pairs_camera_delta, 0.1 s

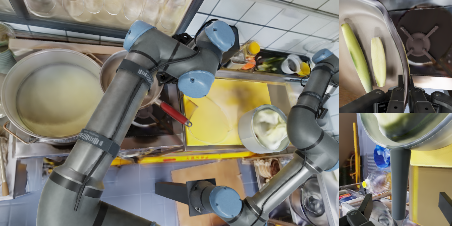R 747 31 1167, -33 83 44, -27 -54 80, 87. L -28 -110 763, -50 25 83, 86 9 50, 5. Camera 1036, 31 -27 -91

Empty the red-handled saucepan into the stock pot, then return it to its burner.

R: position x=+0 y=+0 z=+0 rotation rx=-0.1 ry=+0.0 rz=+0.0 | L: position x=-20 y=-3 z=-25 rotation rx=+0.5 ry=+4.0 rz=+0.1 grip=-5
